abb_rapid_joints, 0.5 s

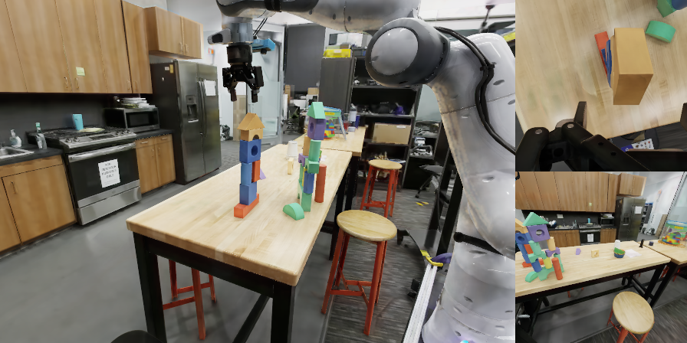R joints 9 23 -11 -55 -5 78 -91, 647 -28 390, 0 -15 -99, -100 3 0, 87. Camera 99 591 422, 59 -75 -30, -78 -62 2
MoveAbsJ [9.1,23.0,-11.3,-54.5,-4.7,77.6,-91.1], vmax, fine, tool0;
g_MoveTo 87.1;

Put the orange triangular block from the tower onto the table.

MoveAbsJ [8.7,24.6,-11.1,-51.6,-5.5,76.5,-93.0], vmax, fine, tool0;
